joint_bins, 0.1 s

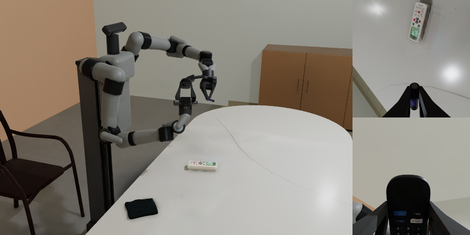R joints 9 13 4 -118 79 24 -83, 402 -123 386, -14 42 90, 94 33 -1, 42. L joints -57 60 -50 -111 -11 -28 -51, 455 55 279, 20 -59 -78, -38 69 -61, 9. Camera 918 -1652 822, -32 88 -34, 94 34 0

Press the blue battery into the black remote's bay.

129 127 131 126 125 123 128 80 123 129 128 123 140 140 125 0
